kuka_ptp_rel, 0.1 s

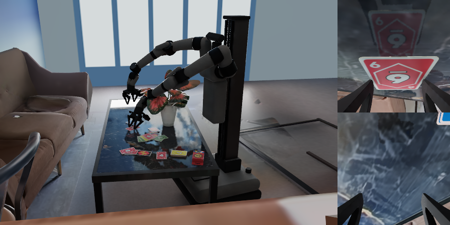R joints -79 44 -108 -44 -5 -36 -39, 430 -436 113, 3 -9 -100, 85 53 -2, 66. L joints -60 -26 -102 -41 -35 16 -61, 494 -151 37, 47 22 -86, -40 92 1, 53. Camera 924 1693 820, -33 -88 -34, -94 35 0

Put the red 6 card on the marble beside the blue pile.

R: GRIP(68.0)
L: PTP_REL {A1 0.61, A2 -0.28, A3 -0.13, A4 0.53, A5 -0.31, A6 0.01, A7 0.14}
L: GRIP(49.6)
